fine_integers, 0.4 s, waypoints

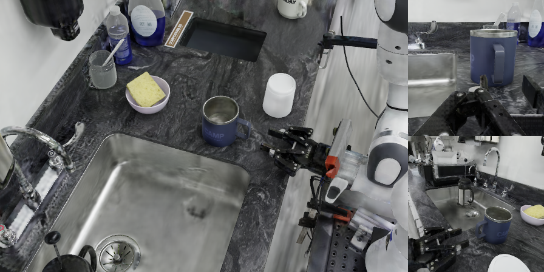R 351 -187 46, 99 -13 0, -13 -99 0, 47. Camera 287 509 942, 19 -58 -79, -95 -31 0
35082,-18727,4625,21507,-1423,21601,4735

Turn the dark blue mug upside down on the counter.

41121,-19417,4823,21618,-1233,21724,4853
